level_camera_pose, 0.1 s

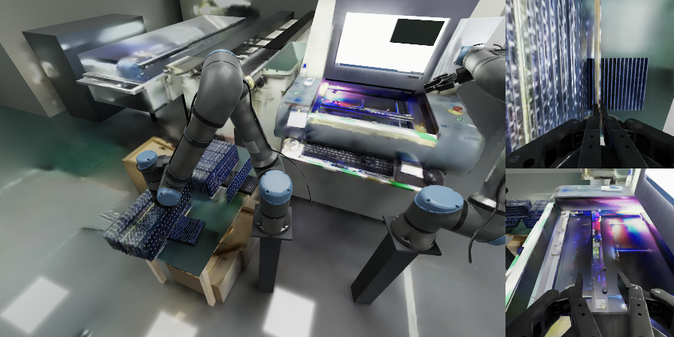R 858 463 1110, -75 59 29, 36 0 93, 50. L -385 851 660, 3 100 -1, 97 -3 -25, 4. Camera 1007, 0 67 75, 100 0 0
R715616528425559529536500593050 L404713415503600499597497475004

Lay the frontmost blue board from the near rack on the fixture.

L403712415503600499597497474000
